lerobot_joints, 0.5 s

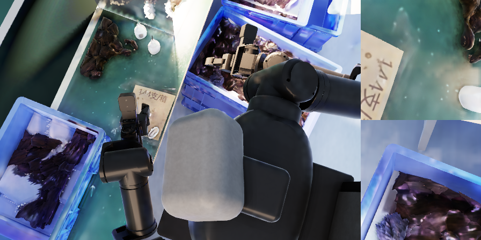R joints 63 -15 -29 -133 -105 9 -47, 141 -449 -7, 35 -22 -91, -93 -17 -32, 81. L joints -29 7 -53 -111 23 77 -6, 363 -182 68, 26 -61 -75, -92 -40 1, 27. Camera 129 35 1084, 7 -21 -98, -94 -33 0
{"right_j1.pos": 63.3, "right_j2.pos": -15.0, "right_j3.pos": -29.0, "right_j4.pos": -132.7, "right_j5.pos": -104.9, "right_j6.pos": 8.9, "right_j7.pos": -46.8, "right_grip.pos": 88, "left_j1.pos": -28.8, "left_j2.pos": 7.0, "left_j3.pos": -53.4, "left_j4.pos": -110.7, "left_j5.pos": 23.0, "left_j6.pos": 76.6, "left_j7.pos": -5.6, "left_grip.pos": 29}

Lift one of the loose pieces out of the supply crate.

{"right_j1.pos": 54.7, "right_j2.pos": -18.2, "right_j3.pos": -24.7, "right_j4.pos": -122.5, "right_j5.pos": -113.3, "right_j6.pos": 0.1, "right_j7.pos": -53.0, "right_grip.pos": 87, "left_j1.pos": -20.2, "left_j2.pos": 22.1, "left_j3.pos": -45.6, "left_j4.pos": -123.9, "left_j5.pos": 29.3, "left_j6.pos": 63.7, "left_j7.pos": -14.7, "left_grip.pos": 78}
